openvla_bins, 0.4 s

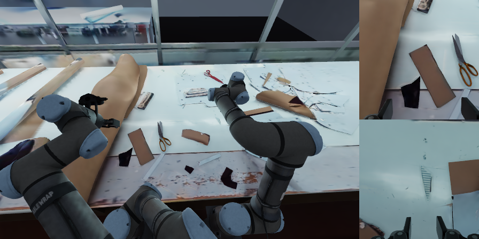R 332 -73 1086, -2 58 82, 99 -11 10, 36. L -342 35 680, -2 22 98, 100 -6 4, 88. Camera 961, 1 -64 -77

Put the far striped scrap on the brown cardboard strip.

130 144 172 120 128 127 105 128 128 128 128 128 128 255
